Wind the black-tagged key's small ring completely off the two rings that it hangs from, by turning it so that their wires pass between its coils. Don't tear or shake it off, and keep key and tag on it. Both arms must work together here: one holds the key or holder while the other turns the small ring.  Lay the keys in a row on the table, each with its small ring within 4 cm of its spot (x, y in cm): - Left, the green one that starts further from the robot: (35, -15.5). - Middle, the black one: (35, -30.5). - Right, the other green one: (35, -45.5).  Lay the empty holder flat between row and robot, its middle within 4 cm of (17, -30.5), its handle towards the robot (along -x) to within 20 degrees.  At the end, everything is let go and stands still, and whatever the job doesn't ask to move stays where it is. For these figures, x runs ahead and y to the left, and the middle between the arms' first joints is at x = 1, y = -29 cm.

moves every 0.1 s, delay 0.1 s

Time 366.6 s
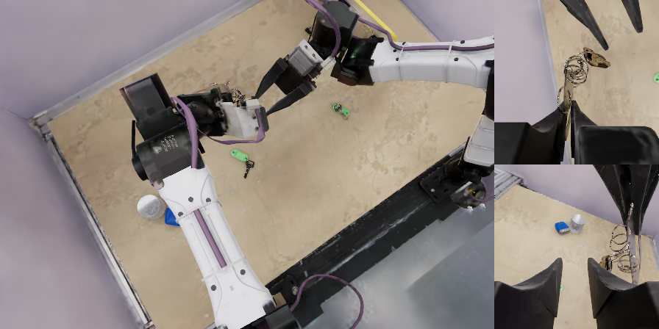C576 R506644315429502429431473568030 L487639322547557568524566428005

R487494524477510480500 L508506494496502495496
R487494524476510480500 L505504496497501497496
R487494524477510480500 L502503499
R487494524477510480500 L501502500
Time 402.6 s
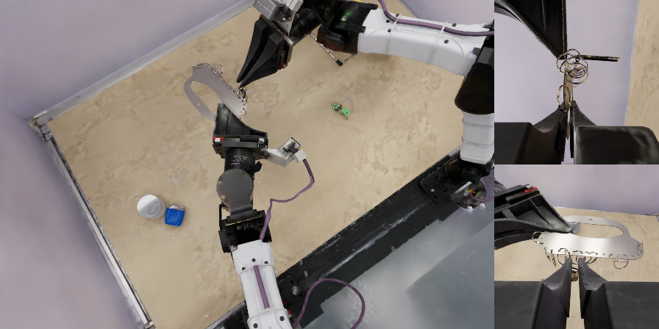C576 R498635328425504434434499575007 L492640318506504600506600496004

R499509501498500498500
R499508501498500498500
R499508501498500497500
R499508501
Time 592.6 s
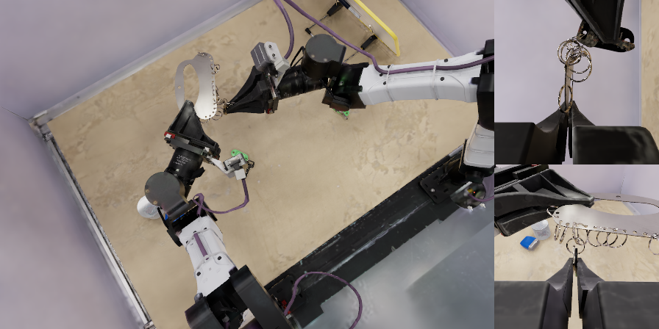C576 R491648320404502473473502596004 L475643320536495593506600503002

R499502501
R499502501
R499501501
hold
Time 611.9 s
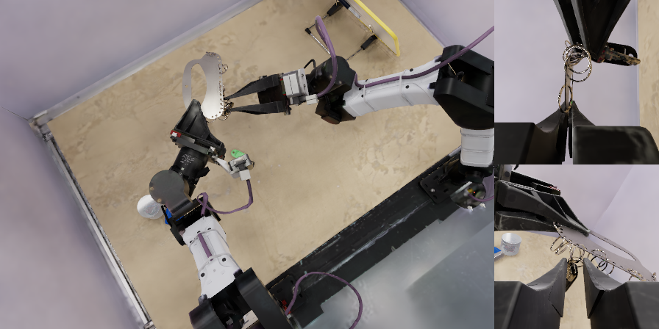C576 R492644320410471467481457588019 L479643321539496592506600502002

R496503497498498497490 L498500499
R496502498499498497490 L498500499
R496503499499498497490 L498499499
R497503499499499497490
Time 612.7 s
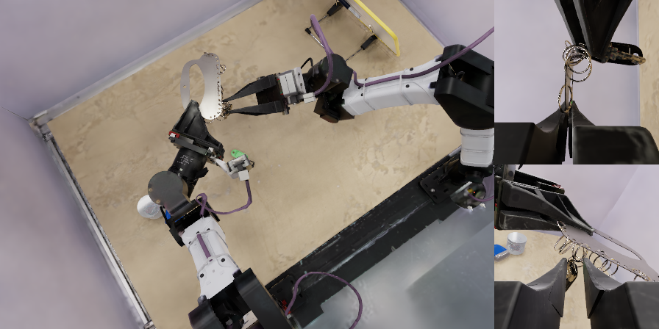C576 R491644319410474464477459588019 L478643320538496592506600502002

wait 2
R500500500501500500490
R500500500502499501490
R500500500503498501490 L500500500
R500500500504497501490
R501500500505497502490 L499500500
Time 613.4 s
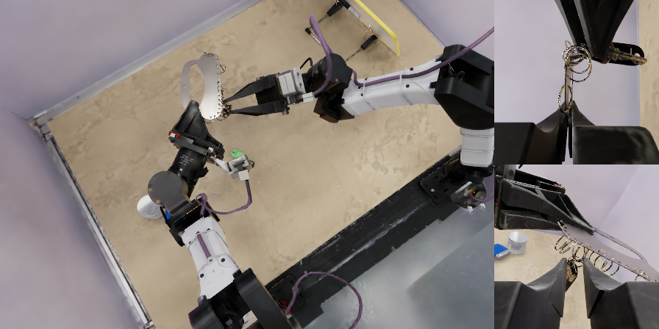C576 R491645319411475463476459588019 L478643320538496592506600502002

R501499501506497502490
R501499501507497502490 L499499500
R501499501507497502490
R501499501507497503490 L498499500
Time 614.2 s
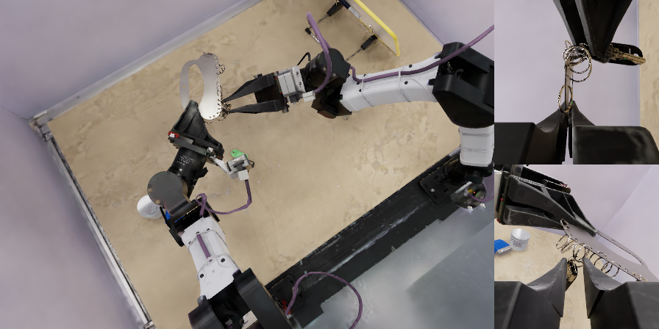C576 R491645319413476458472454584019 L477643320538496593506600502002

R502500500507496503490 L498499499
R502500501506497503490 L498499500
R501501501505498503490 L498499500
R501501501504499502490 L498498501
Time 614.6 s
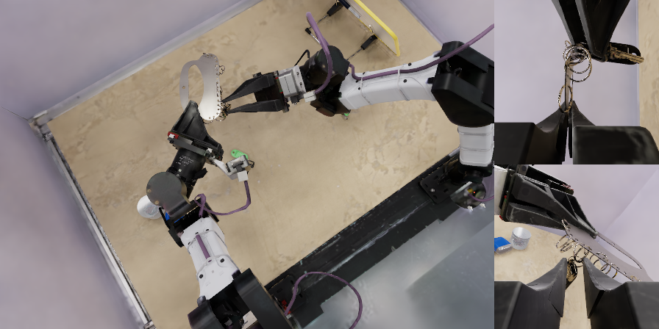C576 R491644319414477454469451581019 L477643320538496592506600502002

R501501502504500502490 L498498501
R502500502503500502490 L499498501
R501500502 L499498501
L499499501
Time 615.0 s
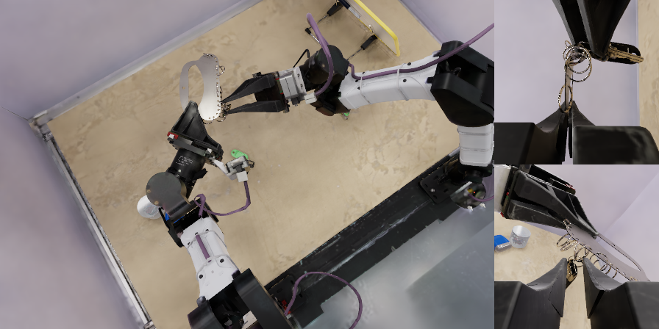C576 R491645319415477452469448579019 L477643320538496592506600502002

L499499501
L498499501
hold
hold
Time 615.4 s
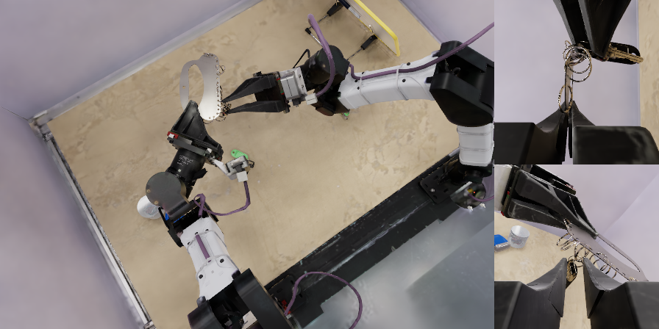C576 R491644319416477452470446579019 L477642320539496592506600502002

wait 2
R500502501501500500490 L498501501
R500502500502501501490 L498501501
R500502500504501501490 L498501502
R500503500505502502490 L498502502
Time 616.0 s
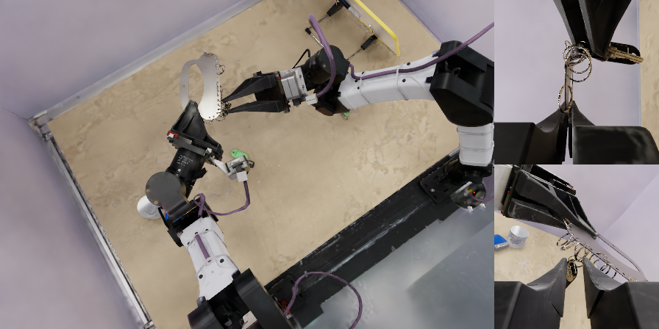C576 R491644319416476452470446579019 L477642320539496592506600502002

R501503500506502502490 L497503502
R501503499506502502490 L497503502
R501504498506501501490 L497503502
R501504497506501501490 L497503502
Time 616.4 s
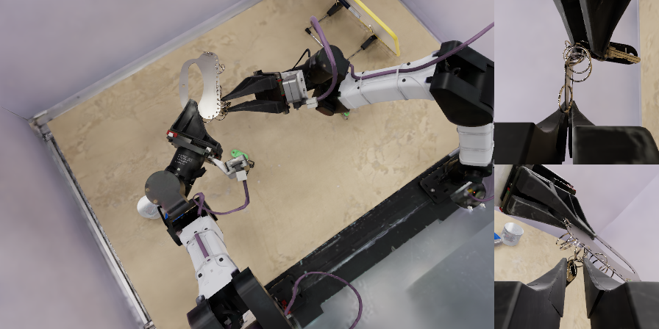C576 R491644319416476452474440576019 L477642320539496592506600502002

R501504497506501501490 L497504502
R502504496506501501490 L497503502
R502504496506501501490 L498503502
R502504495506501502490 L498503502
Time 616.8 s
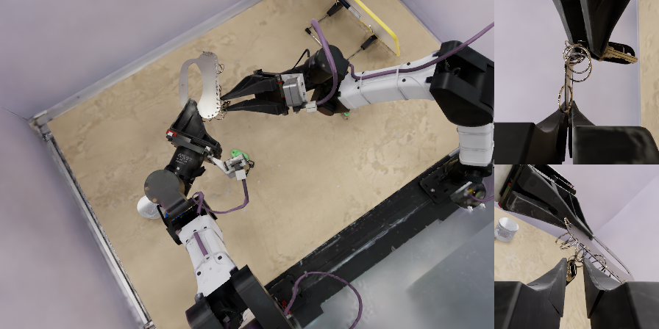C576 R490644320415477452476435572019 L477642321539496592506600502002

R503504495506501502490 L497503502
R503504494506501501490 L497504502
R503504494504501501490 L498504502
R503504493 L498503501
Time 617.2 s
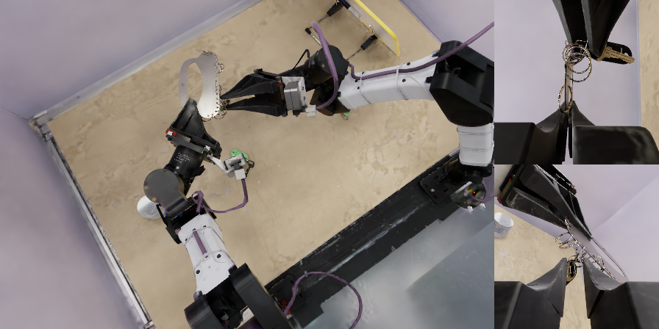C576 R490644320415478452479431569019 L477643321539496592506600502002

R503503493 L498501501
R503503492 L498501501
R503503492 L498501501
R503502493 L498500500
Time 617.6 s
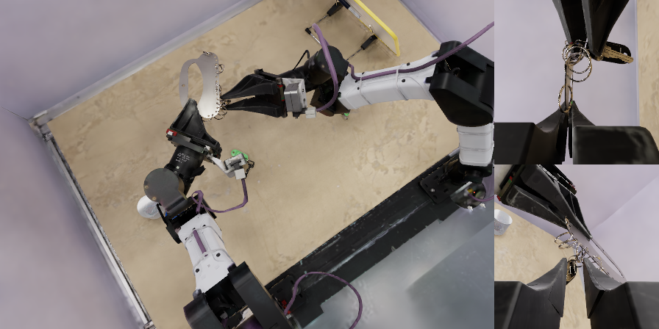C576 R491645321415478453480429568019 L477644321540496592507600501002

R502499495 L497497500
R502497495 L497496499
R502497496 L497496499
R502496496 L497496499
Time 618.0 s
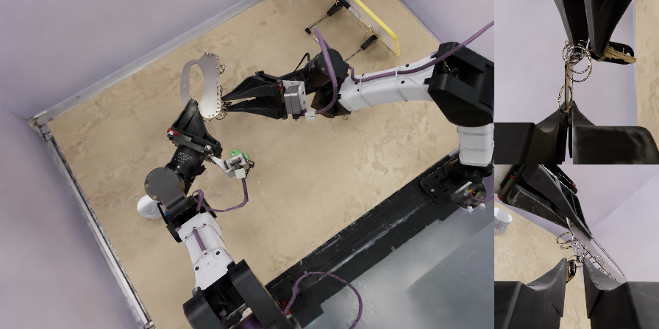C576 R491646320414478454481430569019 L477644322540497592507600501002

R502496497 L497496499
R501496497 L497497499
R501497497 L496498499
R501497497 L496498499
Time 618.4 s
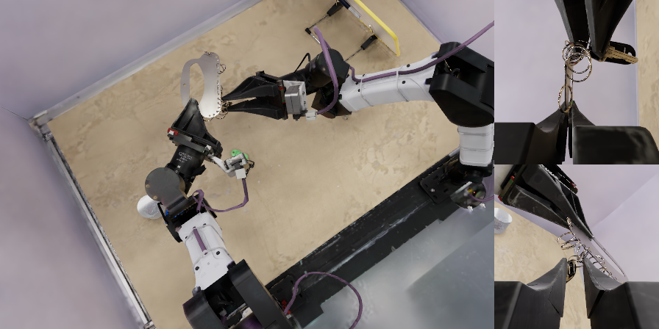C576 R491646320414478454481430569019 L477644322540496592506600501002

R501497497 L496499499
R501498497 L497499499
R501498497 L497499499
R501498497 L497499499
R501498497 L497499499
R501498497 L497500499
R501498497 L497500499
R501498497 L497500499
R501498497 L497500499
R501498497 L497500499
R501498498 L497499499
R501499498499500500490 L498499499
R500498498499501500490
R501498498499502501490 L499499499
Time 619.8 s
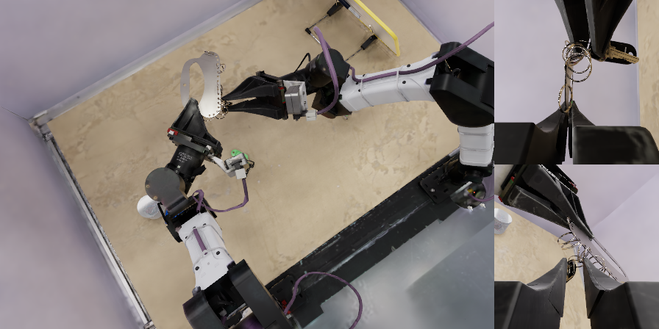C576 R491646320414478454482430569019 L477644322540496591506600502002

R501498498499502501490 L500499499
R501498498499503502490
R501498498499503502490 L501499498
R500497498499503502490 L501499498
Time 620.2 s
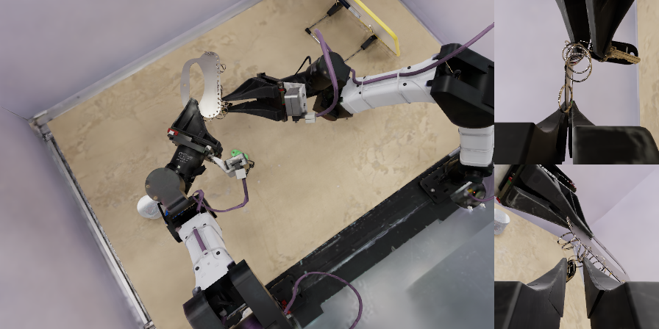C576 R491646320413477457484431570019 L477644322540496591506600502002

R500497499499502502490 L502499499
R500497500499503502490 L502498499
R500497500499503502490 L502499499
R500498500499504502490 L503500499
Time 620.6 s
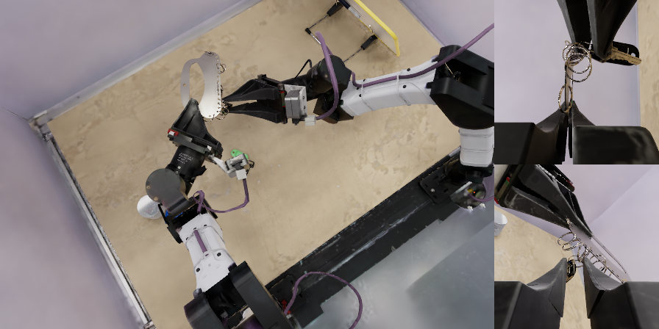C576 R491646319412476459486431571019 L477643321540496592506600502002

R500498501499503502490 L502500500
R500498501 L502500500
R500498501 L502500500
R500498501 L502500500
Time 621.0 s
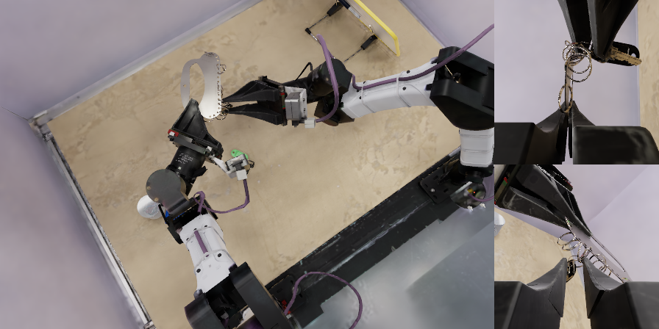C576 R491646319411475462488432572019 L477643321540496592506600502002

L502500500
L502501500
L502502501
L502503500
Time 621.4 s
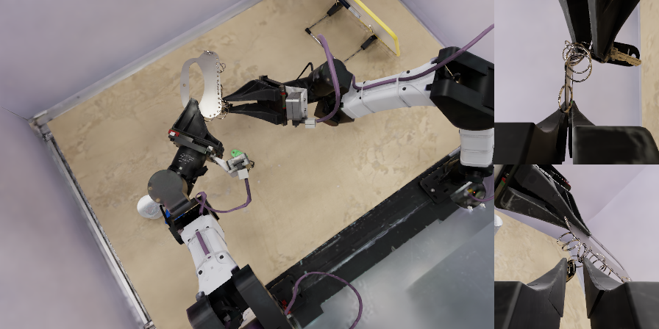C576 R491645319411474462490431572019 L478642321538495592506600503002

L502503500
L502502500
L502502500
L502502500
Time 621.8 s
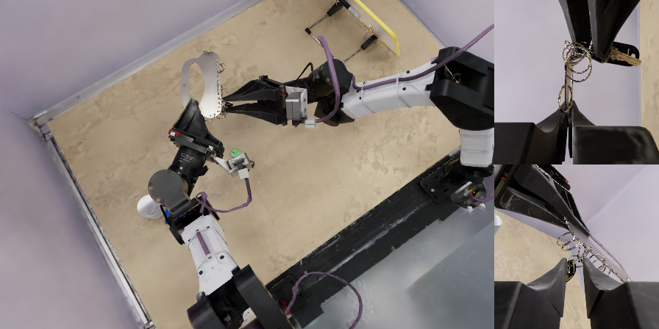C576 R491645320411474462490431572019 L478643321538496592506600502002

L501502500
R500500500500500500504 L501502500
R500500500 L501501500
L501502500
L501502500
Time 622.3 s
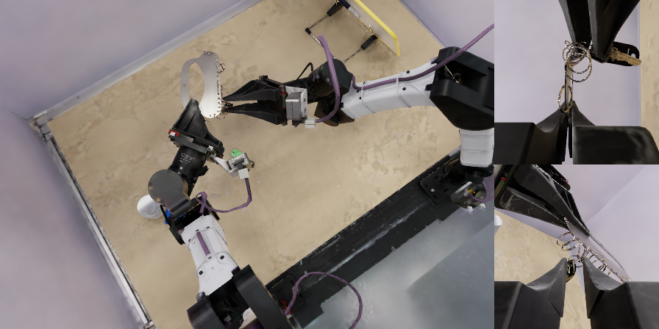C576 R491645320411474462490431572019 L478643321538496592506600502002

hold
R500500500500500500508
hold
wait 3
R500500500500500500514
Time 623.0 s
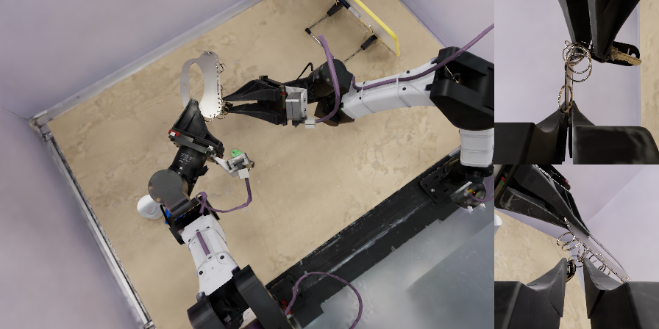C576 R491645320411474462490431572019 L478643321538496592506600502002

hold
R499499500500500500496 L503501500
R498495501500500501488 L513502501500506500499
R498495502500501501491 L516502501500508500499
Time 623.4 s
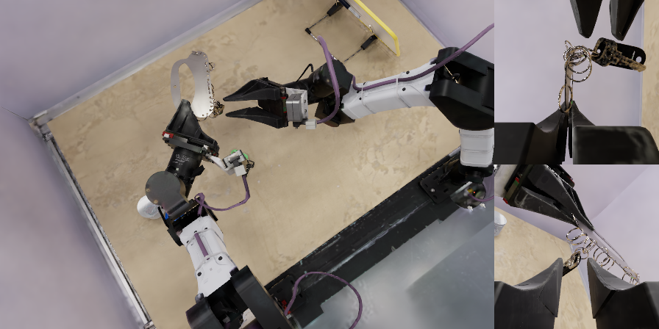C576 R492646319411475461488432572024 L473643321531495595506600503002

R498495501 L516501501500508500499
R498495501 L513501500500507500499
R498495501 L511502501499505500499
R498495502 L507502501499503499499
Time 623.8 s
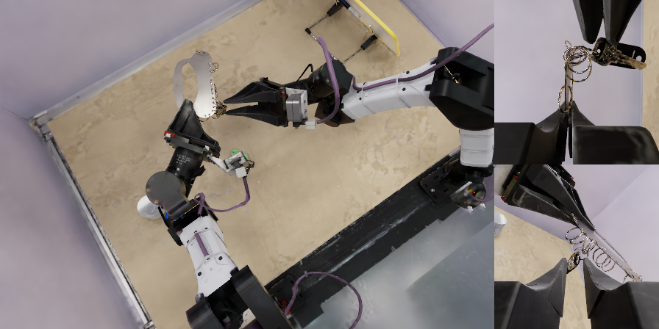C576 R492646319411475461488432572019 L475642321535495594505600503002

R499495501 L504502501
R499494501 L501502500
R499495501 L499502500
R499496501 L499502500
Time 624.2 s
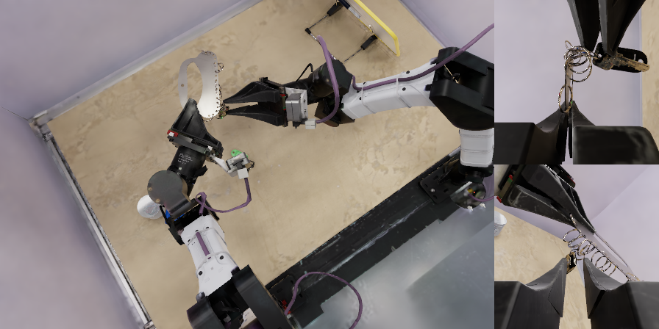C576 R491646319411475461488432572019 L477642321537495593505600503002

R499497501 L499502500
L499502500
L499502500
L499502500
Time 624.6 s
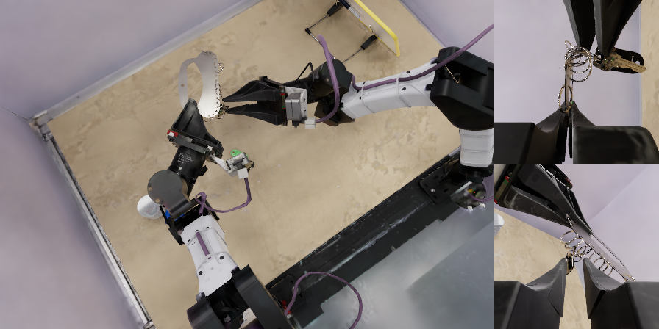C576 R491645319411474462489432572019 L477642321537495593506600503002

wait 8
R500500500494499499508
R500500500489498497508
R500500501483498496506
R500500501480498496500
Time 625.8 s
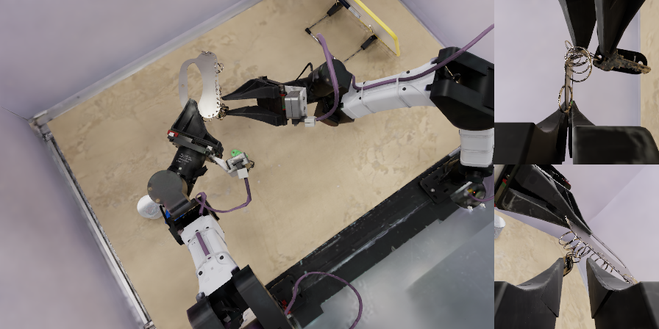C576 R491645319411474463488435575027 L477643321537495593506600502002

R500500501479498496500
R501500501478498496500
R501501500478497496500
R500502500478497497500
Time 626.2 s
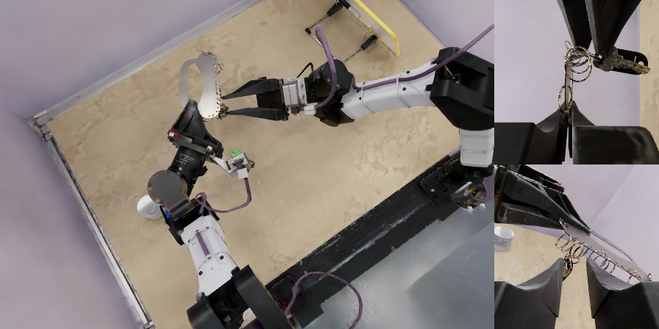C576 R491645320410472466485448584027 L477643321537496593506600502002

R500503501478497497500
R500505501478497497500
R499507501477497497500
R499509501477497496500
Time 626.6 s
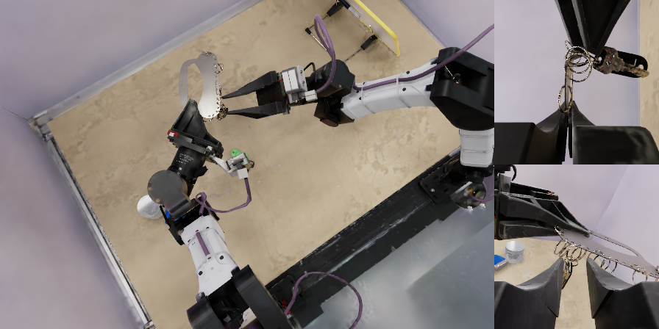C576 R491643320410468471481468593027 L477643321537496593506600502002

R499510501477496496500
R499511501477496497500
R499512502477496497500
R499512502477496497500
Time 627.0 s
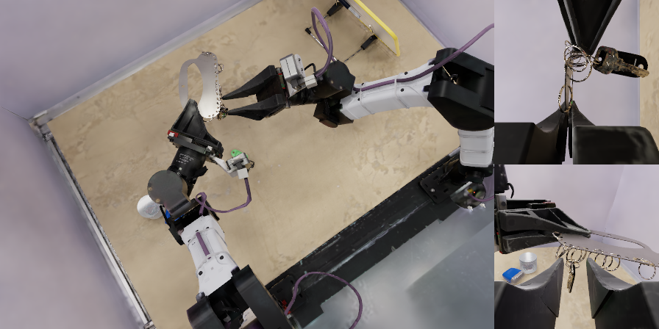C576 R491643320410465474479485596027 L477643321537496593506600502002

R499511502483496498500
R499510501489497499500
R499509501494498499500
R499510501496499499500
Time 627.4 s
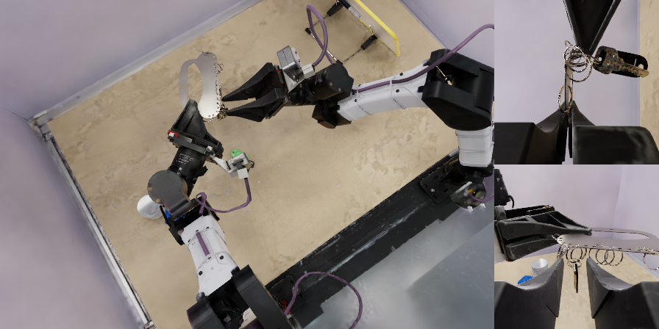C576 R491643320410463478476501597027 L477643321537496593507600502002

R499510501
R499510501
R499509501
R500507501
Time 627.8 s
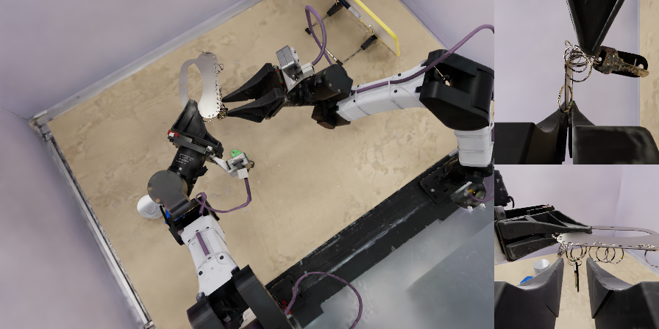C576 R491644320410463478475504597027 L477643321537496593507600502002

R500503501
hold
hold
hold
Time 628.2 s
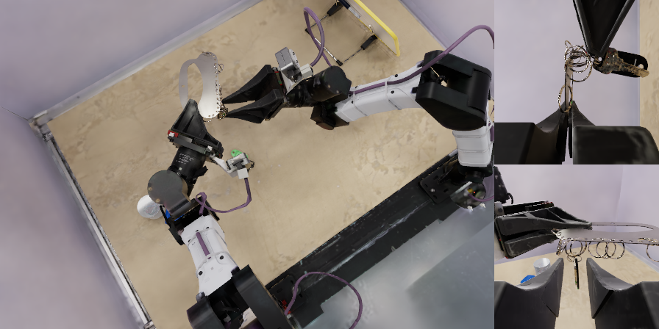C576 R491646320410463478475505597027 L477643321537496593507600502002

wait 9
R500501500499501500500
R499502500497501500500
R499502500495502500500
R499503498493502500500
R499502497493502500500
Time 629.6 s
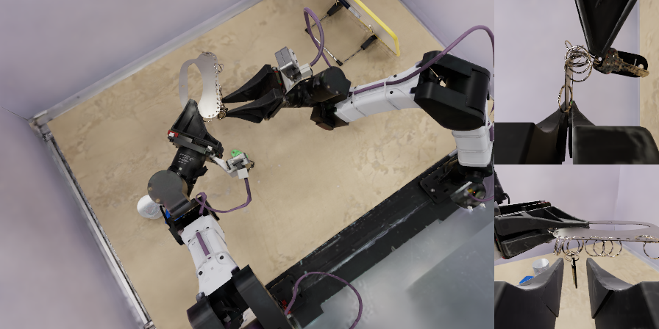C576 R491646321409462480476506597027 L477643321537496593507600502002

R499501495492501500500
R499501494494500500500
R499500495496500500500
R499500495
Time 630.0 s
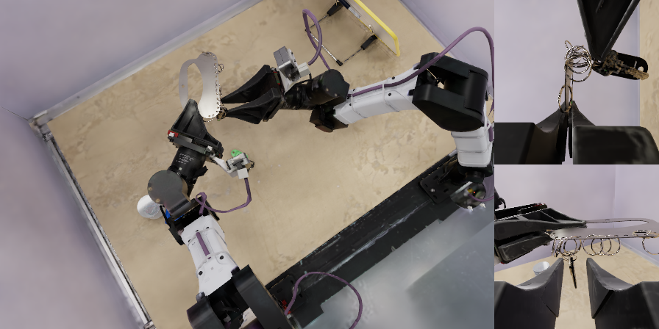C576 R490646321409462485479512597027 L477643321537496593507600502002

R499499495
R498499495
R498498495
R497498495
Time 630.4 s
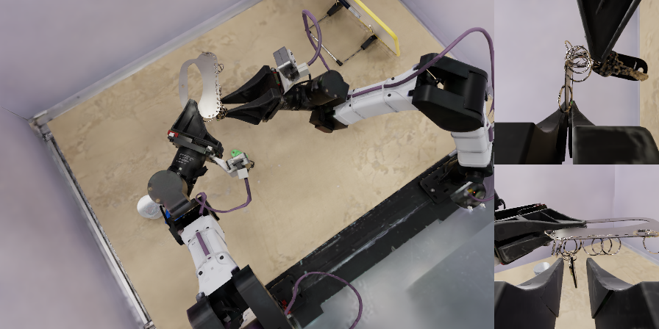C576 R490646321409462485479513597027 L477643321537496593507600502002

R497497495
R496497495
R496496496
R496496496
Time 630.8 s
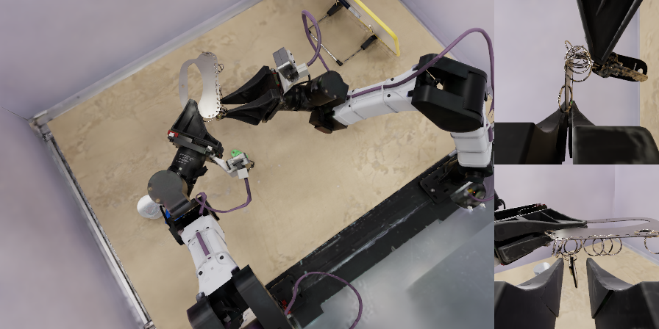C576 R489646320409462485479513597027 L477643321537496593507600502002

R497497496
R498497497
R498497497
R498496497
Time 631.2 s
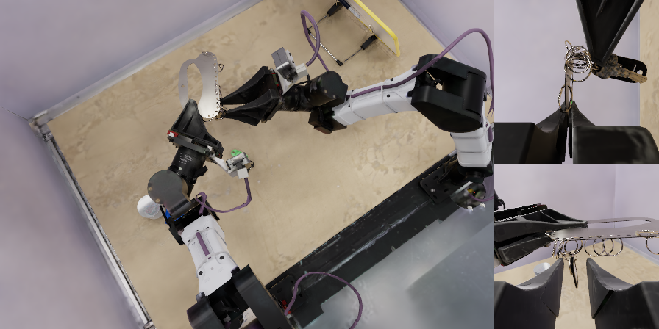C576 R489646320409462485479513597027 L477643321537496593507600502002

R498497497
R499497498
hold
hold
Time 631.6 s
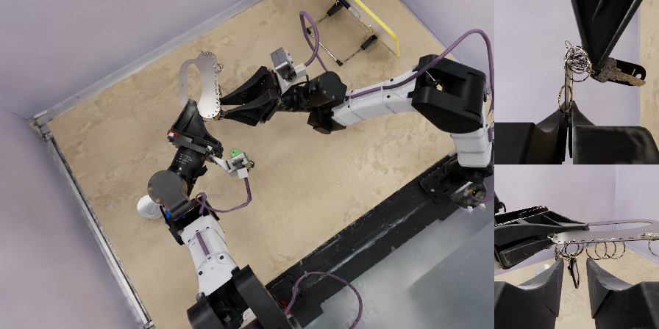C576 R488646320409461485479514597027 L477643321536495593506600502002

hold
hold
R501500499500499500505
R501500499500499500505
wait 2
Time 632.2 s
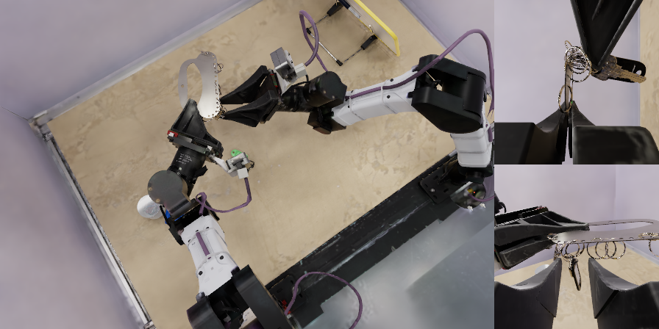C576 R488646320409461486479514597031 L477643321536495593506600502002

hold
hold
R501500499500500500506
R501500499500500500506
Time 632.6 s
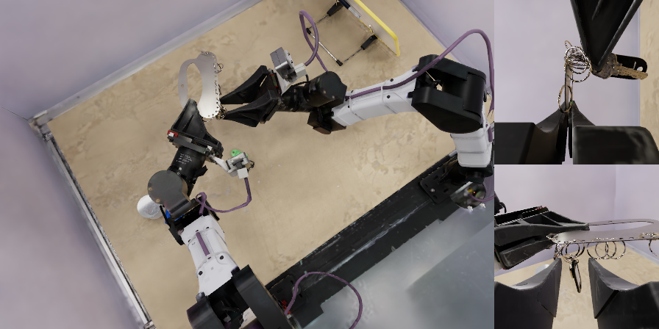C576 R488646320409461486479514597032 L477643321536495593506600502002

hold
hold
hold
hold
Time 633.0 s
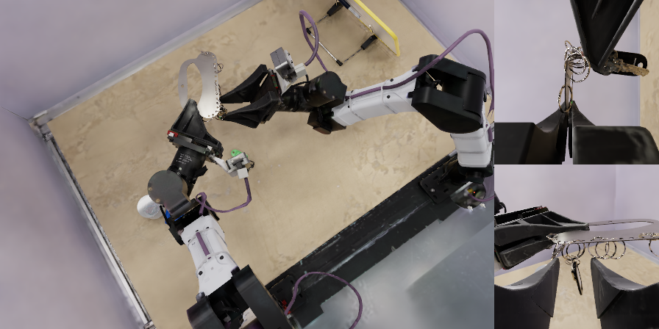C576 R488646320409461485478514597037 L477643321536495593506600502002

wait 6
R500500500501502500500
R500500500501503500500
R500499500501505499500
R500498501501507499500
R500496503501508500500
R500493504501509500500
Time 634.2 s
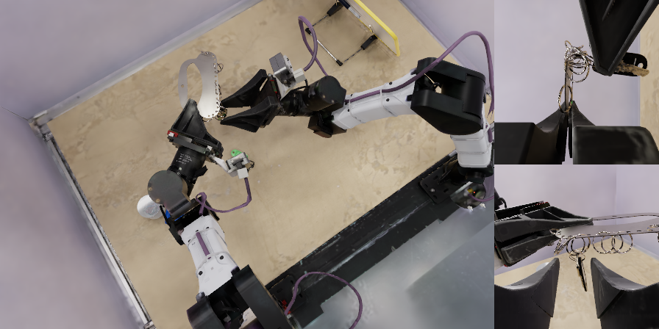C576 R488648318408463487480515597037 L477643321536495593506600502002

R500490505501510500500
R500489506502510500500
R501490506502508500500
R501491507502506500500
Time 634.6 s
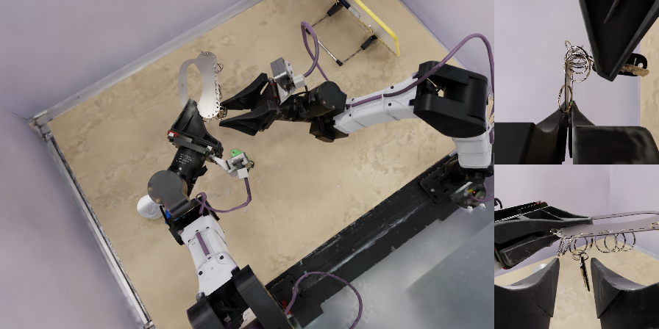C576 R488647317407463492486515598037 L477643321536495593506600502002

R501493507501505500500
R501493507501504500500
R501493506501503500500
R501492504502503501500
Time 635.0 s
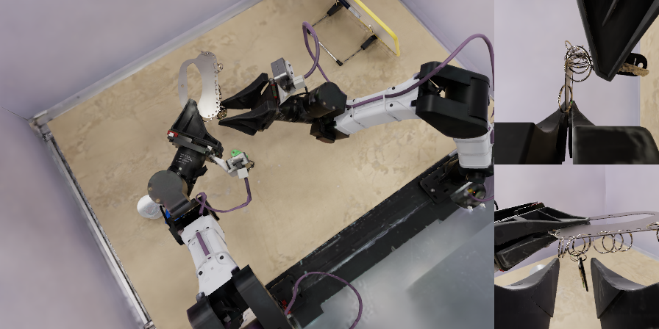C576 R488647318407464495488515598037 L477643321536495593506600502002

R501492503
R501492503
R501492502
R501493501
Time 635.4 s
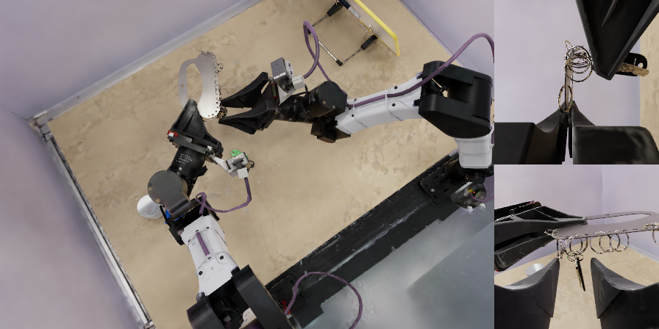C576 R488648318406465496490514599037 L477643321536495593506600502002

R501493500
R501493500
R501493500
R501493500
R501493500
R501493500
R501494500
R501494500
R501494500
R501495500
R501495500
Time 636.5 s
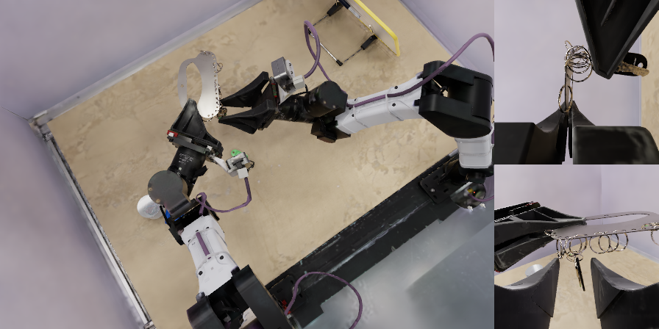C576 R488647319407464496491514599037 L476642321536495593506600503002

R501495500
R501496500
R501496500
R501496500
R501496500
R501496500
R501496500
R501496500
R501496500
R500497500
R500497499
R500497499
R500497500
R500497500
R500497500
R500498499
R500498500
R500498500
R500498500
R500497500
R500497500
R500496500
R500496500
R500495500
R500495500
R500494500
R500494500
R500494501
R500494501
R500494501
R500494501
R500495501
R500495501
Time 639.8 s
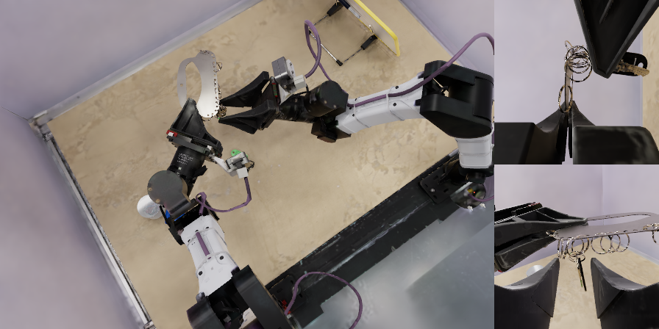C576 R488646318407464496490513599037 L476642321536495593506600503002

R500496501
R500496500
R500496501
R500496501
R500496501
R500496501
R500496500
R500497501
R500497501
R500498501
R500501501
R500502500
R500504501
R502506501
R504507501
R506507500
R509508500
R511508500499500501492
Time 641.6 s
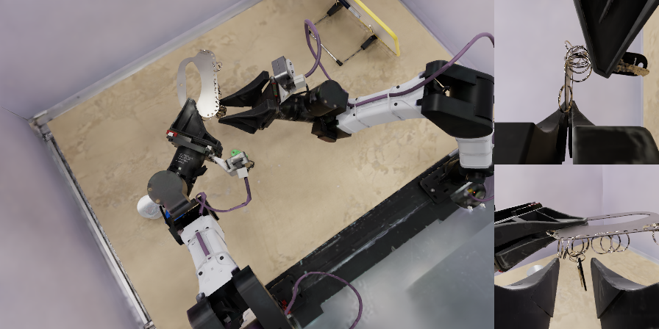C576 R488646318407464496490513599037 L476642321536495593506600504002

R514509500499500500492
R512510500499500499486
R508524501499500494491 L500496501
R498553502498499486494 L497485503505499504499
